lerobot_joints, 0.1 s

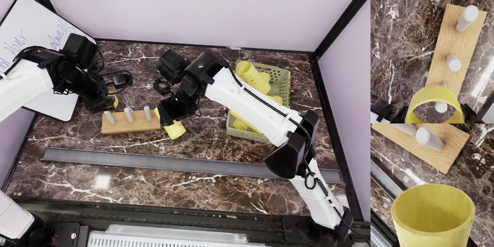R joints 54 142 144 -77 -14 18, 315 34 137, -2 36 -93, 54 -78 -31, 52. L joints -21 106 90 -56 6 46, 383 231 142, 23 -21 -95, -91 -38 -14, 51. Camera 0 5 724, 45 -3 -89, -2 -100 2
{"right_j1.pos": 54.0, "right_j2.pos": 141.7, "right_j3.pos": 144.3, "right_j4.pos": -77.1, "right_j5.pos": -13.7, "right_j6.pos": 18.1, "right_grip.pos": 56, "left_j1.pos": -21.4, "left_j2.pos": 105.7, "left_j3.pos": 89.7, "left_j4.pos": -56.3, "left_j5.pos": 6.4, "left_j6.pos": 46.5, "left_grip.pos": 55}

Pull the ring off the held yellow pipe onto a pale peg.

{"right_j1.pos": 57.8, "right_j2.pos": 144.0, "right_j3.pos": 143.6, "right_j4.pos": -78.9, "right_j5.pos": -9.6, "right_j6.pos": 5.9, "right_grip.pos": 12, "left_j1.pos": -19.0, "left_j2.pos": 112.1, "left_j3.pos": 96.6, "left_j4.pos": -67.9, "left_j5.pos": 8.1, "left_j6.pos": 48.1, "left_grip.pos": 12}
